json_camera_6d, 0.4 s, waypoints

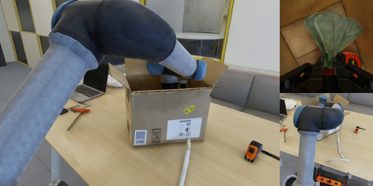R 148 99 907, 7 97 23, -27 24 -93, 15. Camera 538, 0 -92 -39
{"arm": {"position": [0.148, 0.099, 0.907], "rotation": [0.962, -0.001, -0.273, -0.265, 0.236, -0.935], "gripper": 0.015}}

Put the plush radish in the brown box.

{"arm": {"position": [0.147, 0.115, 0.911], "rotation": [0.962, 0.001, -0.272, -0.265, 0.230, -0.937], "gripper": 0.044}}
